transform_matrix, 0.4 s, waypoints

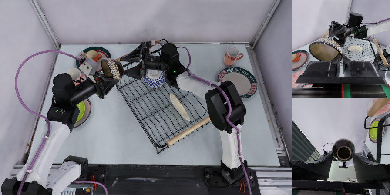R 374 125 279, 13 99 2, -16 4 -99, 67. L 293 154 294, 66 -75 -6, -74 -66 14, 6. Camera -176 13 958, 51 3 -86, 2 -100 -2
right matrix: 0.978 -0.161 0.132 0.374 -0.128 0.037 0.991 0.125 -0.165 -0.986 0.015 0.279; gripper: 0.067
left matrix: 0.145 -0.737 0.660 0.293 0.048 -0.661 -0.749 0.154 0.988 0.141 -0.060 0.294; gripper: 0.006

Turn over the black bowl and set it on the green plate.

right matrix: 0.979 -0.169 0.116 0.383 -0.114 0.022 0.993 0.107 -0.170 -0.985 0.003 0.274; gripper: 0.066
left matrix: 0.145 -0.737 0.660 0.293 0.048 -0.661 -0.749 0.154 0.988 0.141 -0.060 0.293; gripper: 0.000
